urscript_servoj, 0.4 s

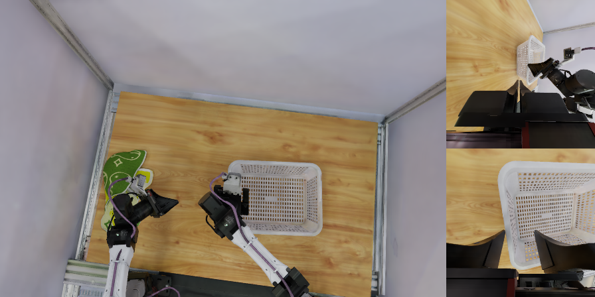R joints 52 123 110 -59 36 42, 352 8 126, 62 -16 -77, -1 -98 20, 70. L joints 11 70 41 -11 48 -38, 311 223 171, 64 -63 -44, 7 -52 85, 0. Camera 263 39 1414, 20 3 -98, 13 -99 0
servoj([0.9009, 2.1487, 1.9238, -1.0212, 0.6283, 0.7371]) # right
rq_move(60) # right
servoj([0.1855, 1.2261, 0.7172, -0.1891, 0.8300, -0.6715]) # left
rq_move(255) # left

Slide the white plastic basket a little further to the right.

servoj([0.9170, 2.0599, 1.9554, -1.0699, 0.5684, 0.7885]) # right
rq_move(61) # right
servoj([0.1855, 1.2261, 0.7172, -0.1891, 0.8300, -0.6730]) # left
